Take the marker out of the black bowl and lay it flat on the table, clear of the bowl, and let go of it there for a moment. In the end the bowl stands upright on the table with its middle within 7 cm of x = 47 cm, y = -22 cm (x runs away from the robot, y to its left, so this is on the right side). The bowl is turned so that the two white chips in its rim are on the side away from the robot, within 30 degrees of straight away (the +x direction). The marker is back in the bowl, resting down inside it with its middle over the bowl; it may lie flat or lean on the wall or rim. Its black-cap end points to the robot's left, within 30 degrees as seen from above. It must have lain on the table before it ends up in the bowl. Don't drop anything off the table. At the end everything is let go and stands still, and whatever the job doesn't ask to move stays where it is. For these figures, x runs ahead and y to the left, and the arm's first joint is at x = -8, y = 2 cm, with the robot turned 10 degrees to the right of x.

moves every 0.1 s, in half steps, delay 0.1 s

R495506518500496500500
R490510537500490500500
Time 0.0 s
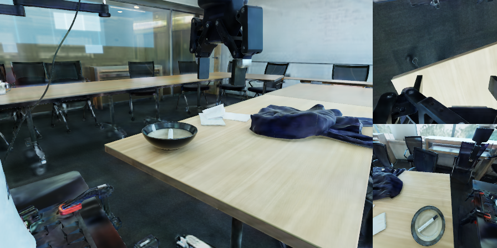C518 R514517340500600501449499586090e412412290

R479522572500480500500
R471530601500470500500
R464540627500462500491
R461546638501456502491
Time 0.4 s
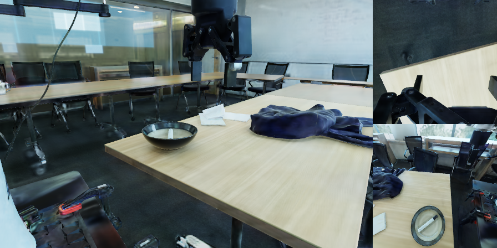C518 R510520353501600501439500579089e415411292

R460548643501452502486
R464548645499450503493
R465548647499450503487
R466548649499450503493
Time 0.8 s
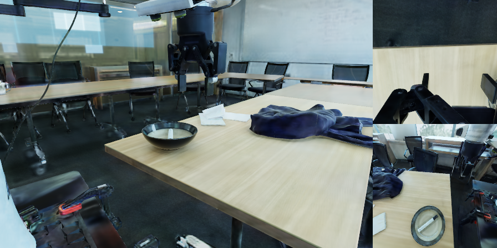C518 R503526374501600500421500562073e424410299

R466548649500450504488
R467550651500450504494
R467552651500450504488
R467556651499450503493
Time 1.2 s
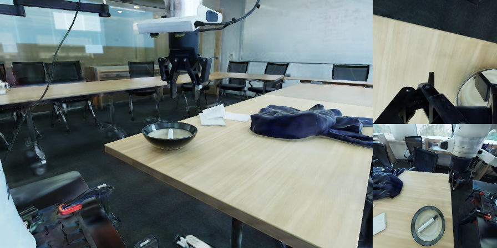C518 R496534399500600500407500537058e434410314

R468564648499450503486
R469568647499450503492
R473578642499450503492
R476586638500448500500
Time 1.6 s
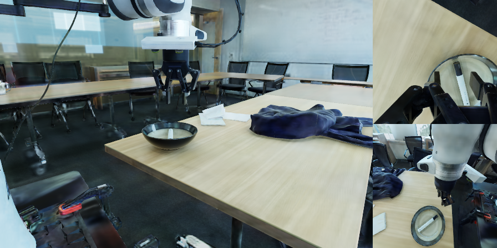C518 R490541418499600501401499517046e441414327

R481590620499454498500
R485592604499460498500
R492578578497472499500
R498564558500482500500
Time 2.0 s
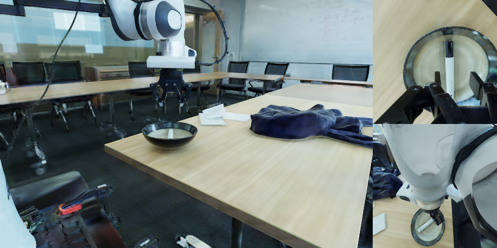C518 R485554433499600500400499497045e448421341

R503542536500490500500
R507526522499492498500
R506510510499494498500
R504504507
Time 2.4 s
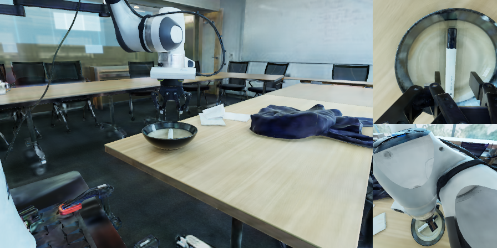C518 R485559438498600500400498494045e451425347

hold
hold
R501502497
R500502496
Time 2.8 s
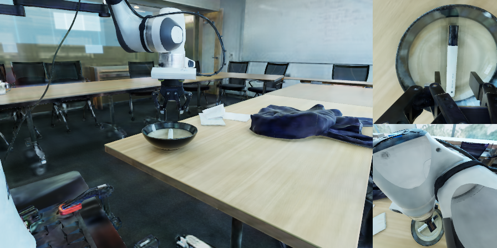C518 R486559439499600500400499494045e452426347

R500502496
R500502496
hold
hold
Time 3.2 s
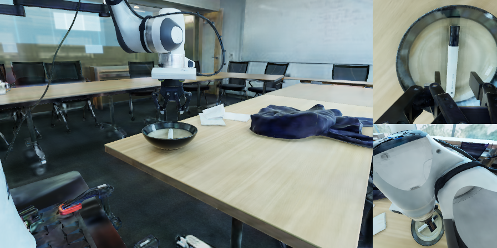C518 R486560438499600500400499492045e452426348

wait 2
R496520500
R492542503
R490570506500502500500
R490592511
R495588510503506498500
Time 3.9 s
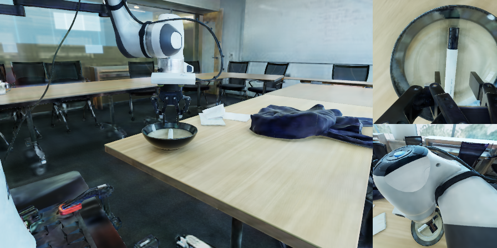C518 R484567438498600499400498490045e453429350

R499574510503506498500
R504548510503506498500
R506526510502506496500
R509508511502506496500
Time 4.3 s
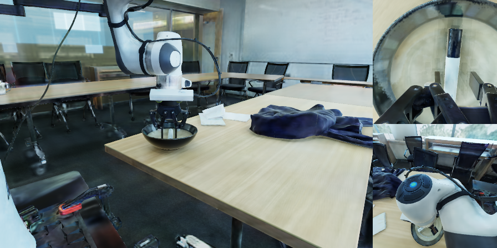C518 R483577438498600499401498490045e455433355

R509500511502506496500
R506498510502506496500
R507500507501506497500
R507500507502506499460
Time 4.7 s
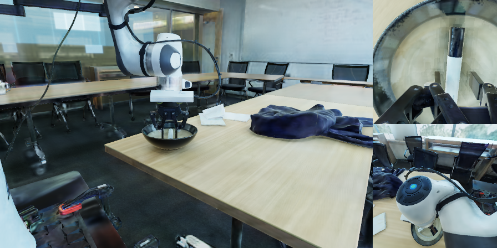C518 R483577439499600499400499491045e455434355

R506500506502506499460
R503502505502504499460
R501502502502502499469
R498502501500502500480
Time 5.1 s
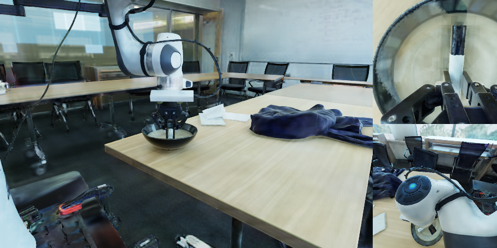C518 R484577439499600500400499493018e455434355

R498502501500500500482
R500502500500500500482
R500500500500500500482
R500484500
R500466500
R506438499
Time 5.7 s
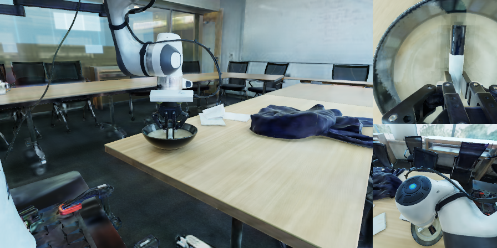C518 R484576440499600500400499493018e455433355

R510412496
R511410488
R510416482
R505438478
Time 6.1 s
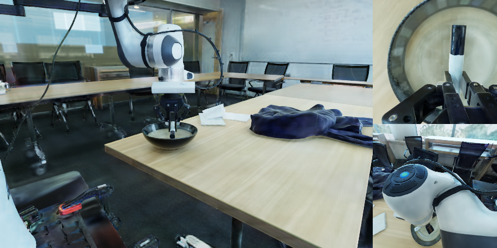C518 R487566442502600501400502494018e454430352

R500458477496498505490
R495474477497498507490
R492482479497498507490
R490482480497498507490
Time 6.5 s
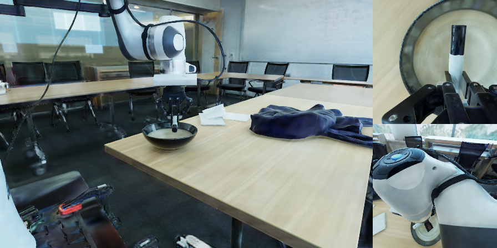C518 R488564441502600501400502495018e453429351

R487482480497496507490
R487482480497496507490
R489484483499496506490
R493486485
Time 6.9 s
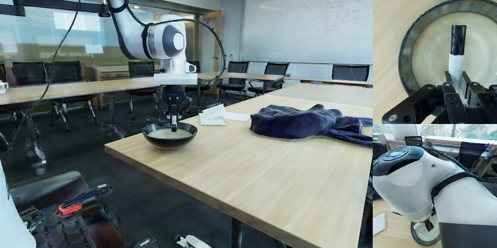C518 R487563440500600500400500493018e453428349

R495492489
R497498495
hold
hold
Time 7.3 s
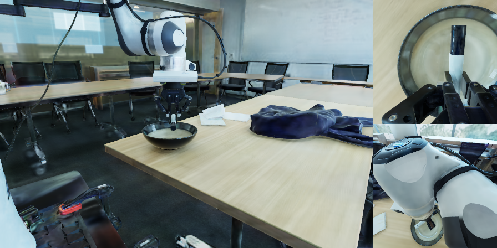C518 R487562438499600500400499493018e453427348

R502502503
R502502503
R502502503
R502502503
R502502503
R502502503
R502502503
R502502503
R502502503
R502502503
R502502503
R502502503
R502502503
R502502503
R522502501500514500490
R542502495500526500490
R577502487500552500490
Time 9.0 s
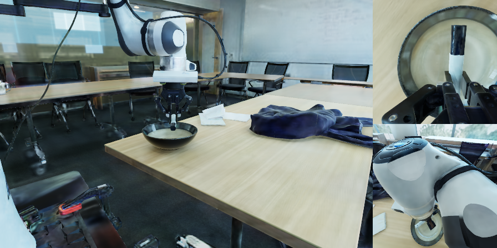C518 R490561438499600500400499500018e454427348

R600504482499572498490
R621504478497590499490
R629506476498600501490
R632506477497606502490
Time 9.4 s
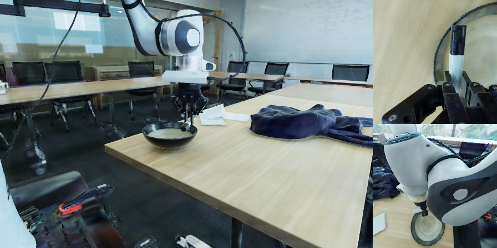C518 R506561434500600502407500536018e456429348

R632506477497608502490
R630506478495608503490
R630508478495608503490
R627520480496606505490
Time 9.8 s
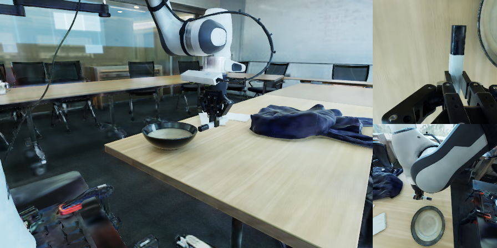C518 R528561429501600502439499580018e462433350

R623532482497606502490
R603564487497586502490
R585590492495566503490
R549602500495540503490
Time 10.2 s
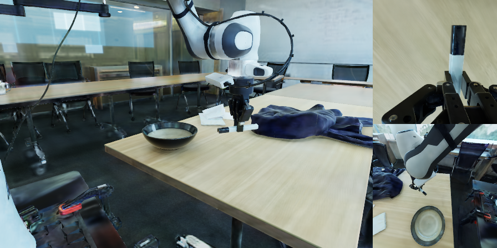C518 R545566425501600502481498598018e468441354

R529602505495524503490
R514578510497514502490
R506554513498508501490
R503532512
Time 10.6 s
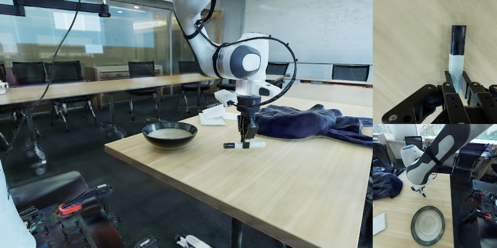C518 R549580424500600500489500599018e473450358

R501518509
R500510507
R499508506
R498506504
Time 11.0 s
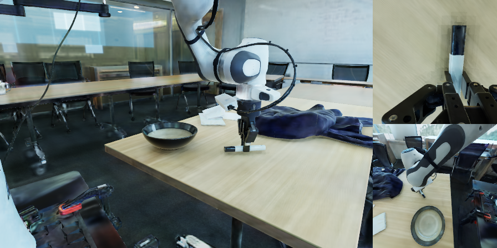C518 R549581425500600500489500599018e473451359

R496508505
R495508503500504500527
R495506503500504500527
R497504502500502500527
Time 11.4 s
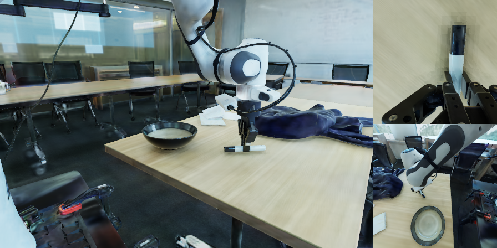C518 R549581425500600500491499600027e474452359

R498502501500502500518
R500500500500500500508
hold
hold
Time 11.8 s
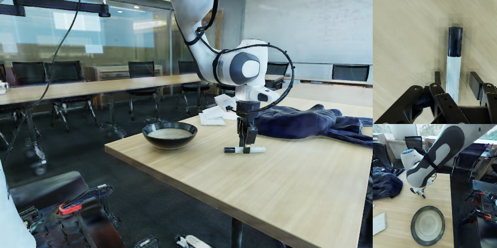C518 R549581426500600501492499600045e474451358

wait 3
R500480500
R499458498502496499500
R483424496513476501500
R464394492521458503500
R420388482531440509500
R380392471537428514500
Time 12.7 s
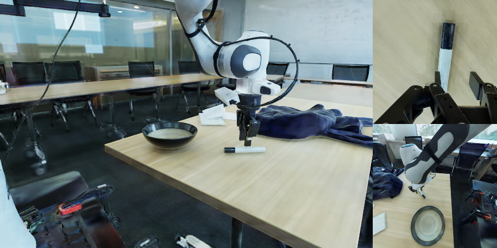C518 R548572429498600509476491597045e473445353

R340422463542420521500
R319448456543416523500
R324470452538422523500
R336482454534428524500
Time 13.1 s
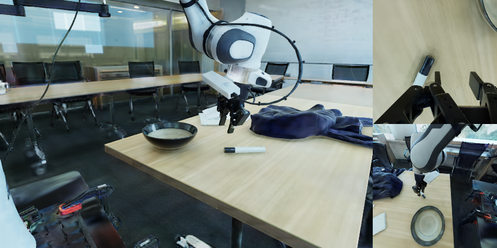C518 R523563427476593527441464572045e473433341

R370486459524442520500
R397486468518454517500
R432484474512470511500
R452482480510482508500
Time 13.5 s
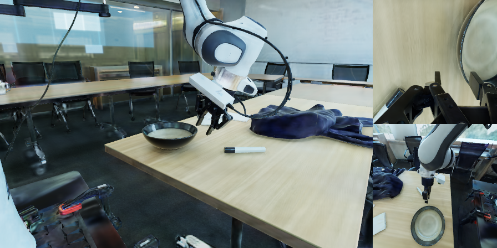C518 R510563425464589528431454555045e473430336

R468482482506490506500
R477482482503494505500
R482482483
R485482483
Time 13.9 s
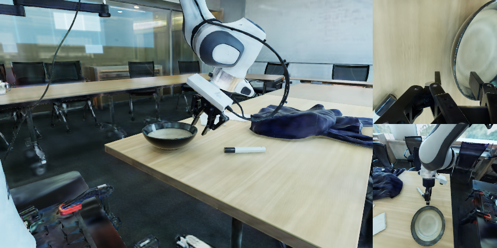C518 R508563425462588529430452552045e472430335

R485482483
R485484483
R489486486
R493490488
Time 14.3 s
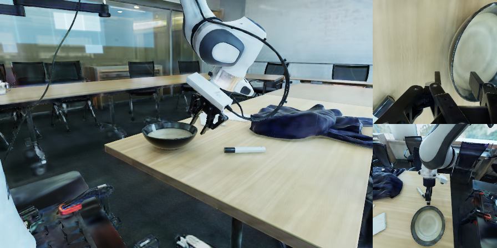C518 R507562423460587529430451551045e472429335

R496494493
R500500496
hold
R501504502
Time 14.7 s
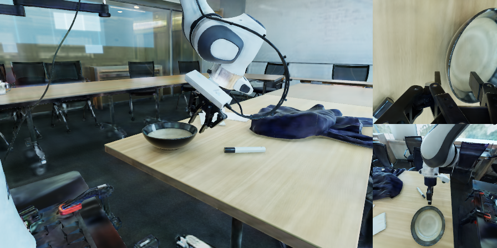C518 R506561422460587529430451551045e470428334

R502504503
R500502504
R500502504
R500502504
R500502504
R502502503
R502502503
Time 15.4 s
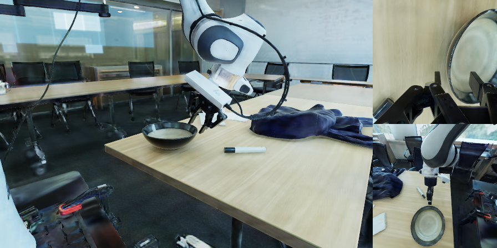C518 R506561422460587529430451551045e471428334

R502502503
R502502503
R502502503
R502502503
R502502503
R502502503
R498518508
R491534513
R484554520
R480570524
R482564523
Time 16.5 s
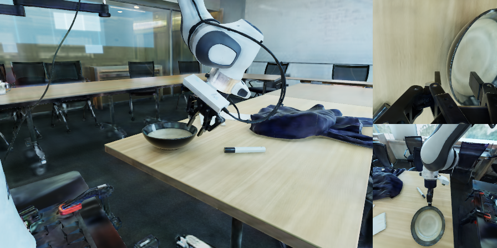C518 R504566424459587528430451552045e472430336

R487552520
R493532516
R500518512
R504508510
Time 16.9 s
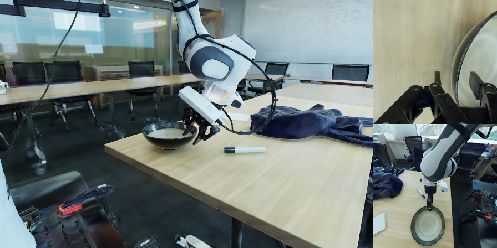C518 R501573425459587528430451552045e474434339

R503502508
R503502508
R501502506
R501502506502500496460
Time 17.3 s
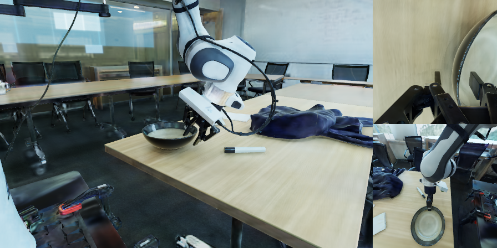C518 R502573426459587528430451552045e475434340

R500502504502500496460
R499502503502500499460
R497502499500500500469
R498500497500500500480
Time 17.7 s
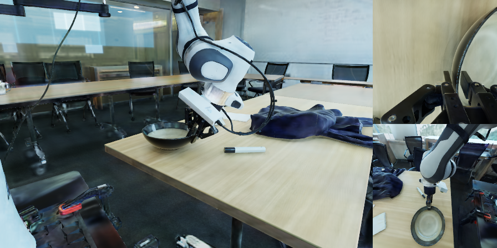C518 R502573427460587529429451551009e475434340

R500500496500500500490
R500498496500500500493
R500498496500500500493
R500498496500500500493
R500498496
R500490496
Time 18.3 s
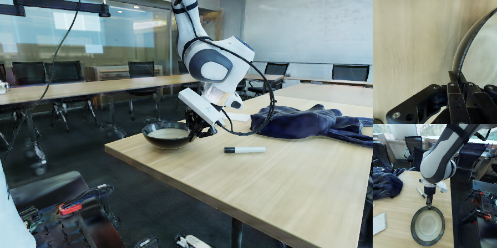C518 R502573427460587529430451551008e475434340

R500482496
R501464497
R501448497
R501440497
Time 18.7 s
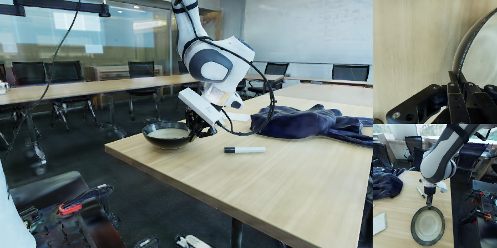C518 R502572427461587529429451551007e474433339

R497436495
R493442493
R490448492
R489456493
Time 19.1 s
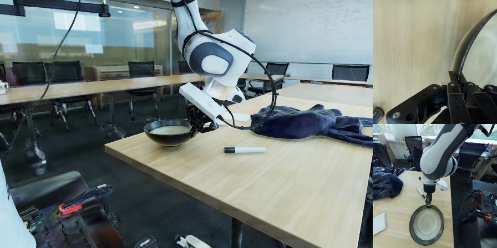C518 R503568427462588530428452550007e473432338

R490462495
R490464495
R491466496
R492468498
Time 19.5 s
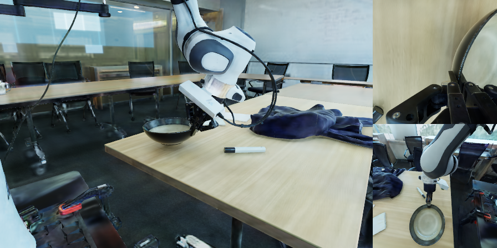C518 R502566426461587529429451550007e472431337

R496476498
R497488499
hold
R499506498
